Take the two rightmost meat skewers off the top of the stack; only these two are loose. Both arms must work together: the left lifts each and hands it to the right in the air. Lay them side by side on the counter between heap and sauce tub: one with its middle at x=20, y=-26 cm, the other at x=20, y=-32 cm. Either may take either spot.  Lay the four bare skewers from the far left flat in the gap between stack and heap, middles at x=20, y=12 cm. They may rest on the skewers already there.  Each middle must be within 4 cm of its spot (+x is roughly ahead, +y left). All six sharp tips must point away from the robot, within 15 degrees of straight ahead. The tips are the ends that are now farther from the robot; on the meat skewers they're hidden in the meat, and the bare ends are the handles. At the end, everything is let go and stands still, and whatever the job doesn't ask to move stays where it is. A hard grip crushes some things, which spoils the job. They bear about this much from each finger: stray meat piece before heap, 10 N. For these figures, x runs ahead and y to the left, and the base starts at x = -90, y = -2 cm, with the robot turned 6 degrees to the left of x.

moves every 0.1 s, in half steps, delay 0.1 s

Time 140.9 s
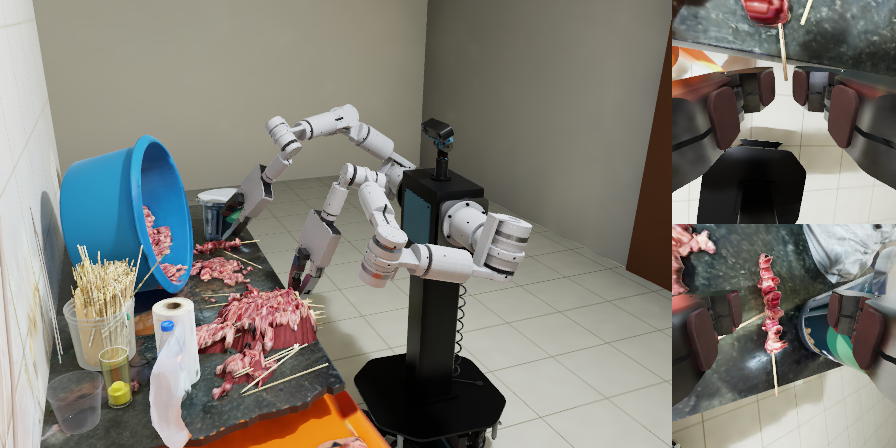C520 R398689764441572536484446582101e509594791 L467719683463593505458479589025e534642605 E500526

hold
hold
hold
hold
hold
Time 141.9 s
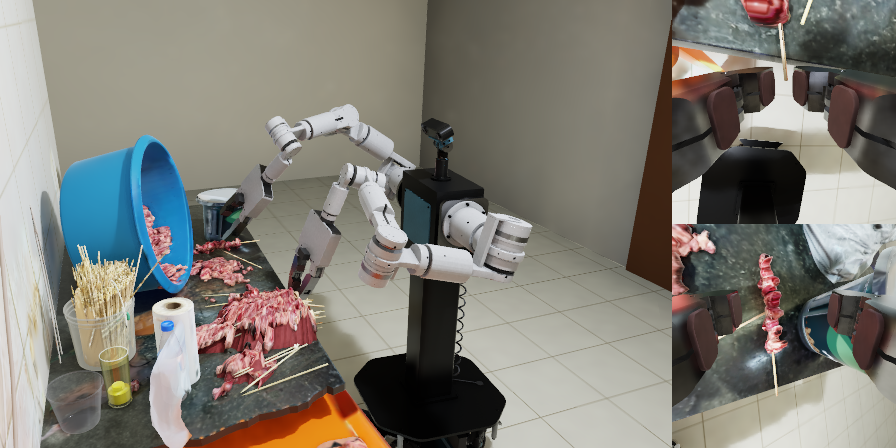C520 R398689764441572536484446582101e509594791 L467719683463593505458479589026e534642605 E500526

hold
hold
hold
hold
hold
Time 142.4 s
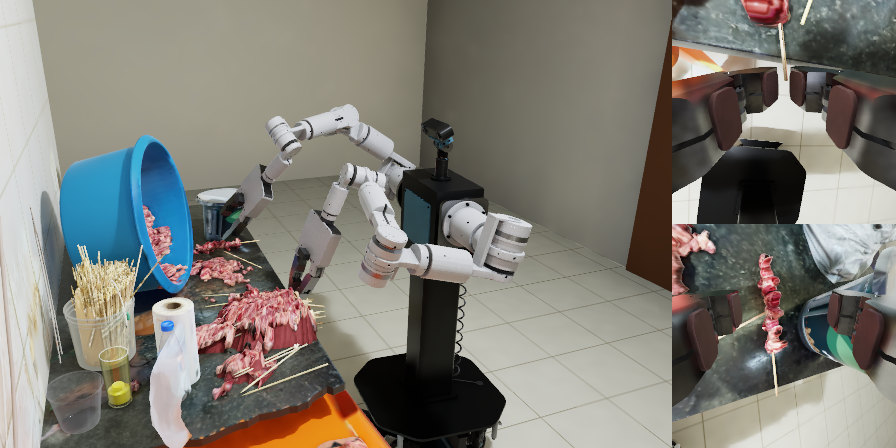C520 R398689764441572536484446582101e509594791 L467719683463593505458479589029e534642606 E500526

hold
L498500501500486508492
L495500503497472516495
L497502503495484511496
L498500501497498503492
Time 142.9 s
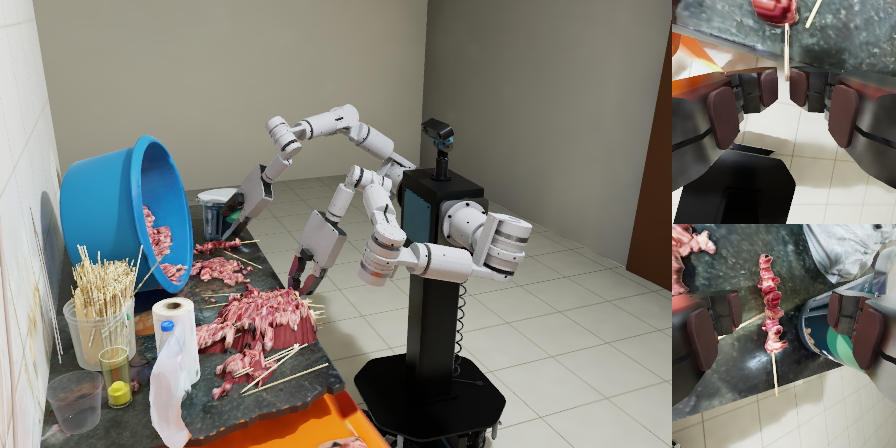C520 R398689763441572536484446582101e509594791 L467720685457590499450477583009e534641608 E500526

L501490502500502500508
L506482502
L509486505
L511494505500500500506
L511498505
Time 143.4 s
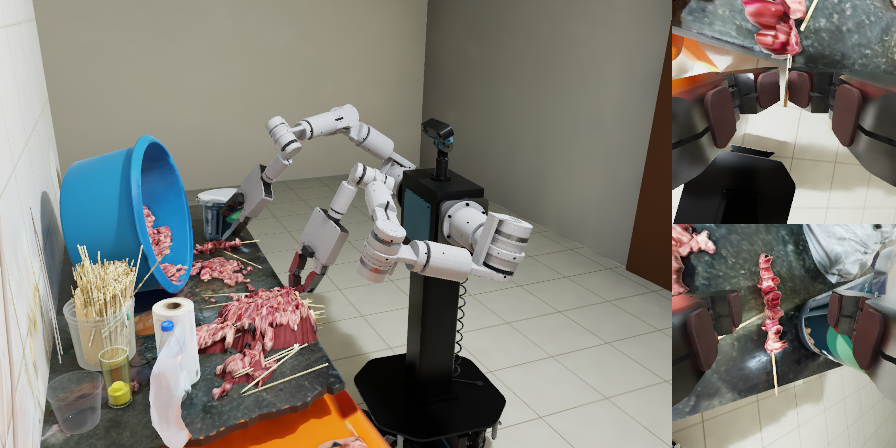C520 R398689764441572536484446582101e509594791 L467717684457590499449477583012e533640609 E500526

L511500505e496510505
L509500505500500500505e496512505
L509502505
L509502505
L507502504500500500507
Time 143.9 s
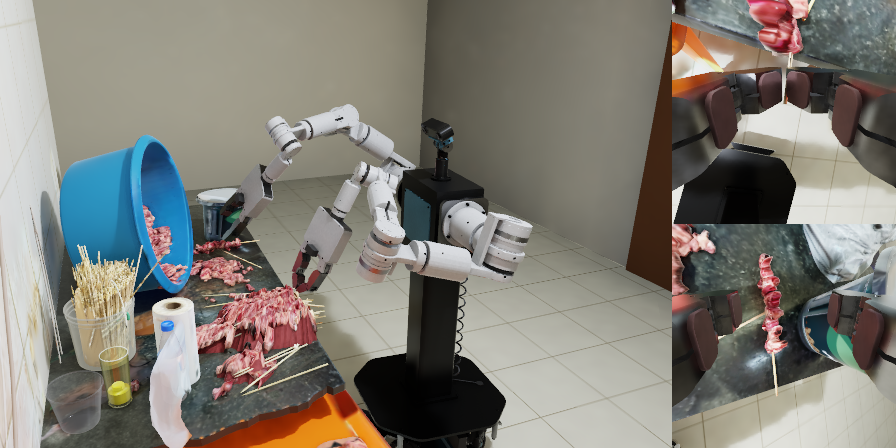C520 R398689764441572536484446582101e509594791 L470717685457590499450477583014e533640610 E500526

L508502502
L506500502
L505500504500500500506
L504502501
L504502501e496514505
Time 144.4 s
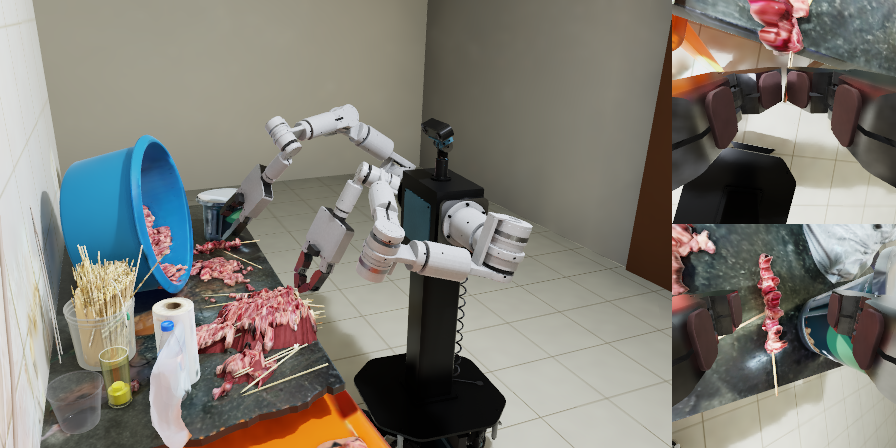C520 R398689764441572536484446582101e509594791 L471717686457590499450477583013e533641610 E500526

L504502501e494516505
L505502504
L502502501
L500504500
L500504500
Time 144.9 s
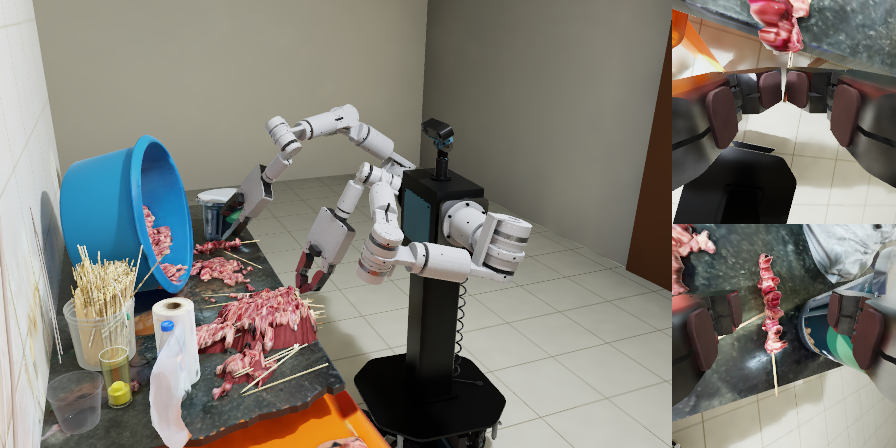C520 R398689764441572536484446582101e509594791 L472718686457590499450477583013e532643611 E500526

L500504500
L499506502
L500506500
L500506500
Le497514503
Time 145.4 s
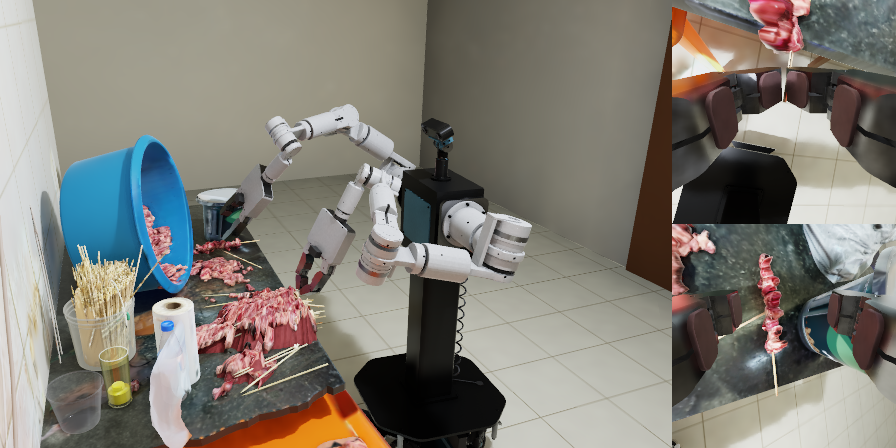C520 R398689764441572536484446582101e509594791 L472719687457590499450477583013e532643611 E500526

Le497512503
hold
hold
hold
L500494500
L501492498
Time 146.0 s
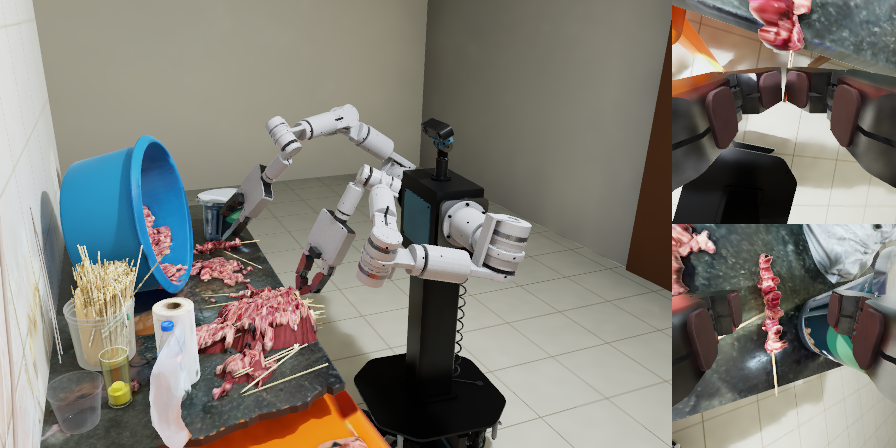C520 R398689764441572536484446582101e509594791 L472719687457590499450477583013e532645611 E500526

L500490500
L500490500
L500490500
L500490500
L500490500
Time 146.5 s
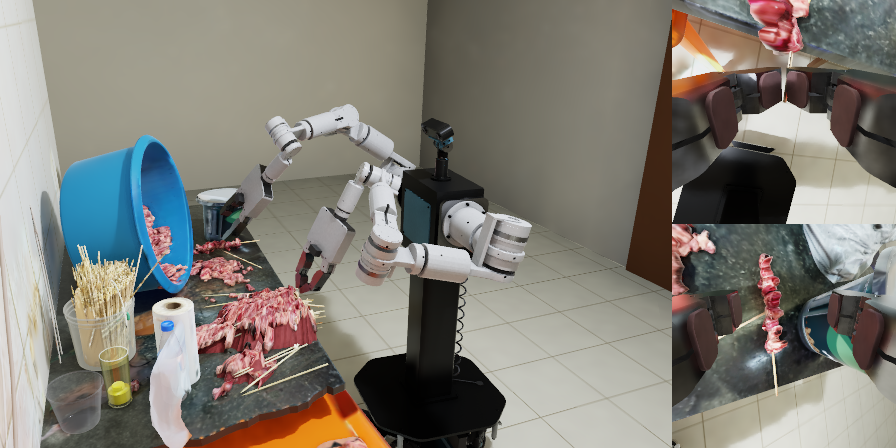C520 R398689764441572536484446582101e509594791 L472717687457590499450477583013e532644611 E500526

L500490500
L500492500500500500516
L500496500500500500516
L500498500500500500505e497510503
Le497510503
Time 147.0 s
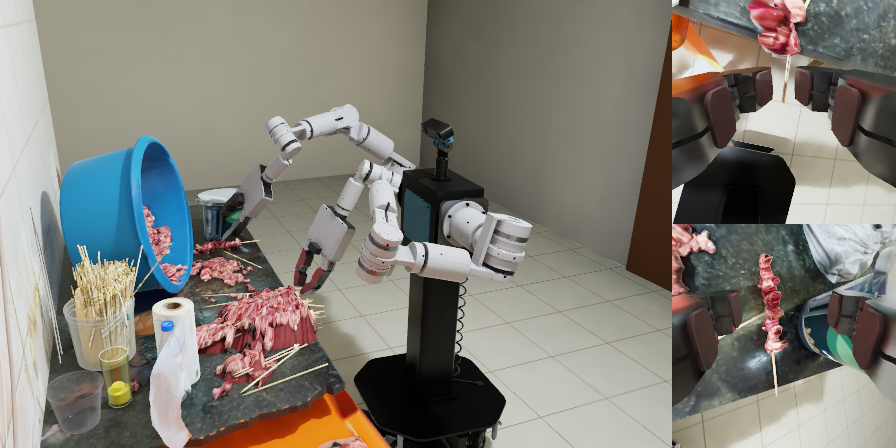C520 R398689764441572536484446582101e509594791 L472715686457590498450477583029e532643612 E500526

hold
L498500499500500500505
hold
hold
hold
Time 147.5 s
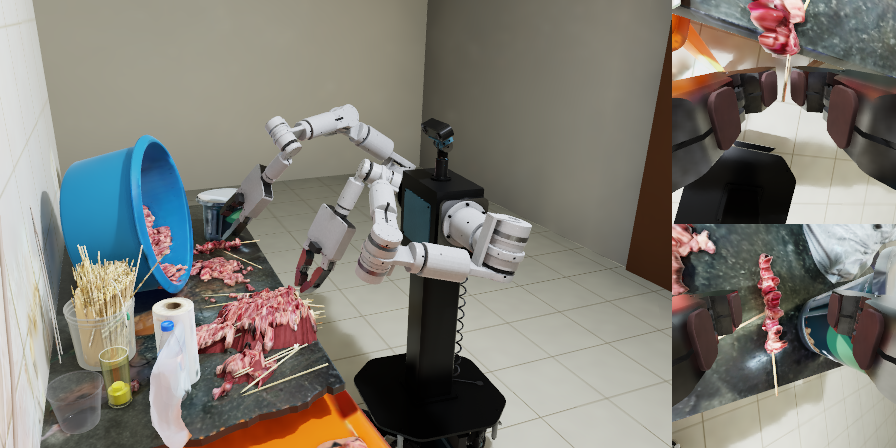C520 R398689764441572536484446582101e509594791 L472715687457590499450477583029e532643612 E500526

hold
hold
hold
hold
hold
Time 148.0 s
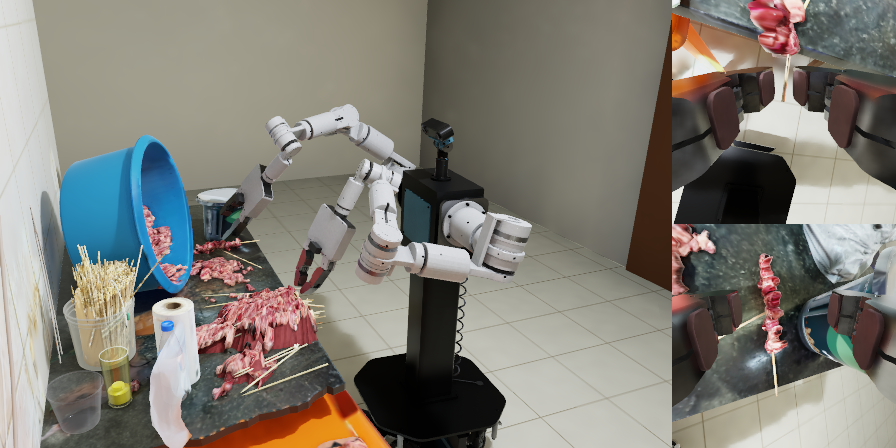C520 R398689764441572536484446582101e509594791 L472715687457590499450477584029e532643612 E500526

hold
L500500500500500500505
hold
hold
hold
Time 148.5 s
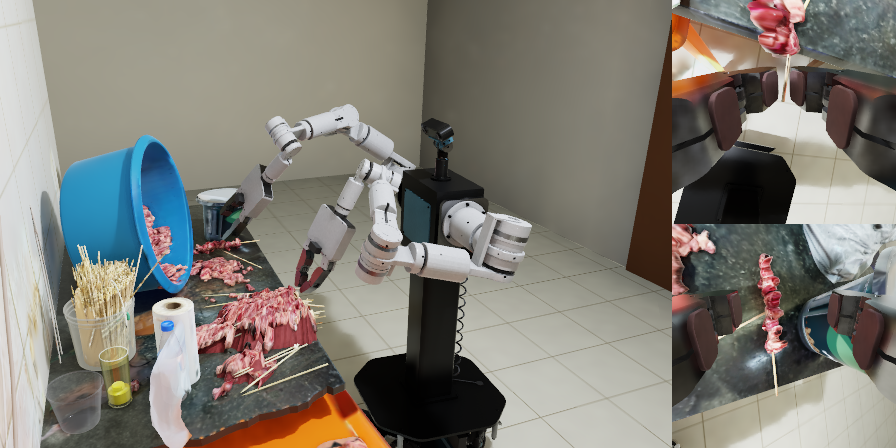C520 R398689764441572536484446582101e509594791 L472715687457590499450477584030e532643612 E500526

hold
hold
hold
hold
hold
